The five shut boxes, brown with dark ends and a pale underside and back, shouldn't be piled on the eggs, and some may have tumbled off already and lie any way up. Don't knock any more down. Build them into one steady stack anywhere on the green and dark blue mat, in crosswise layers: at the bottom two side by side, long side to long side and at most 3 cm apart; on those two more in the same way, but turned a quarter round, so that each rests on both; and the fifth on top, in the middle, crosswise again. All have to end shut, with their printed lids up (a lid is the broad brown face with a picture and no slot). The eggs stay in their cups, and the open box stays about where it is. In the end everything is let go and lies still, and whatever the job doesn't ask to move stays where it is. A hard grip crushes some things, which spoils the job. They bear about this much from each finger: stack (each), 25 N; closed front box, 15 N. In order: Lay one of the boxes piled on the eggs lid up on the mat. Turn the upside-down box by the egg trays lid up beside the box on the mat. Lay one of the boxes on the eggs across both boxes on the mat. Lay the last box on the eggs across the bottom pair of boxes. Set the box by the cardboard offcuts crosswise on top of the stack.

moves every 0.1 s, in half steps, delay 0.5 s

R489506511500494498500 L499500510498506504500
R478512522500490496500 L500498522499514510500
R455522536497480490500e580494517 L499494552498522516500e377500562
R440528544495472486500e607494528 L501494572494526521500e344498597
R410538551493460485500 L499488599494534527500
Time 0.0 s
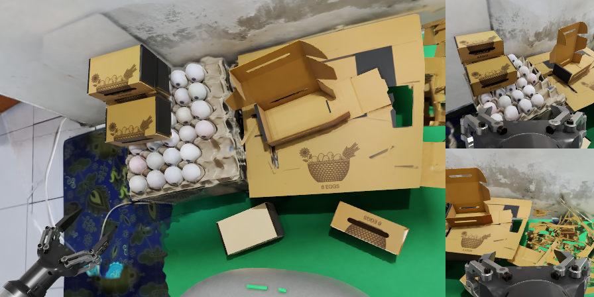C564 R531649245485559579598500519097e509610103 L370648260531559574593497463097e365612119

R397542556492456483500 L499488615495540529500e266374683
R382546547492454481500 L493496617493542535500
R377546538492452479500 L491496617493540533500
R374546524490452481500 L495496617493540531500e417328711
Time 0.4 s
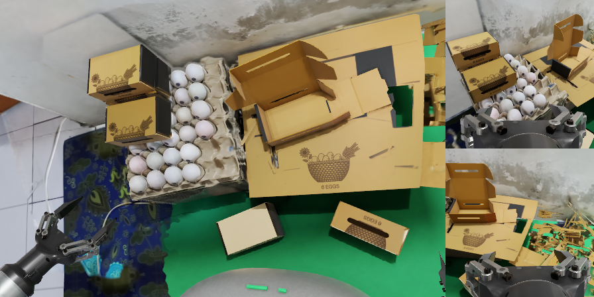C564 R526652250481561577596495528097e517611106 L369647267534564569588504453097e350610128

R377548515494450482500 L491502619493538533500e467164754
R422534503491472487500e378614554 L481506572496520522500
R423532495487474485500e330634546 L482516582497524528500e563290675
R390532502485472487500e356616574 L494522607495534533500e598344692
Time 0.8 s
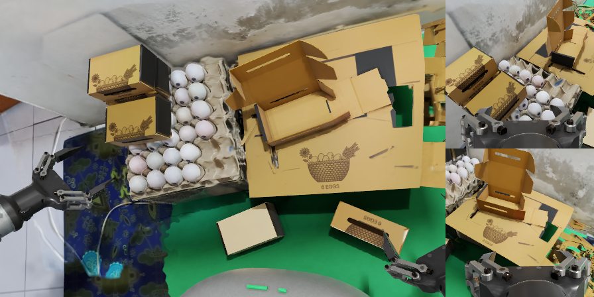C564 R503661261468569565580483558097e539615123 L371644293538575554565520426097e310583168

R359536501487460485500e423576606 L500516629497536534500
R352538490487454487500 L501520622499532528500
R369548476487454485500 L501524598498528524500
R375550473486454483500 L499520580500522520500
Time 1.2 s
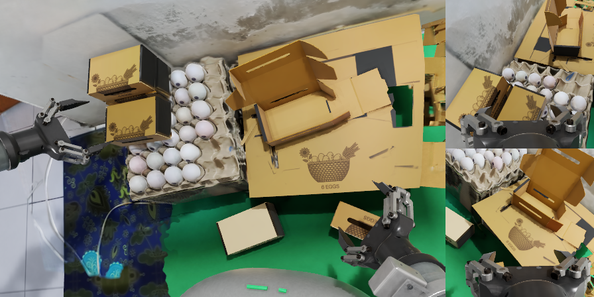C564 R487669263463577551559477578097e541625142 L372644311536583543543526414097e308545207

R378560465484454483500e465520602 L499518550501514514500
R380562465484454483500e455514603 L499516530501508508500
R382570459482454484500 L499510512
R386576462484454483500 L500502504
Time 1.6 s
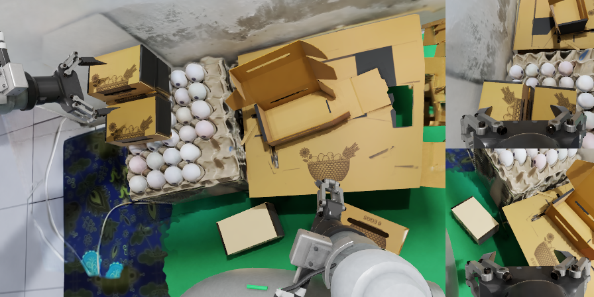C564 R464675263461585535534478591097e527638158 L374647331529590534516530406097e325528235

R400592463484456481500
R402600463484456483500
R417598474487470489500
R428596485491482495500e438496542
